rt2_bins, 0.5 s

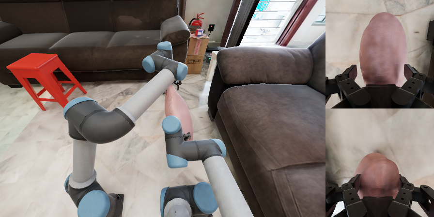R 280 -175 240, 23 -25 -94, 0 97 -26, 63. L 592 -154 376, -7 -16 -99, -2 -99 16, 85. Camera -70 -55 914, 68 -4 -74, -7 -100 -1

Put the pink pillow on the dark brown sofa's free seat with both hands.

0 128 128 128 128 128 128 183 124 128 127 122 109 137 12
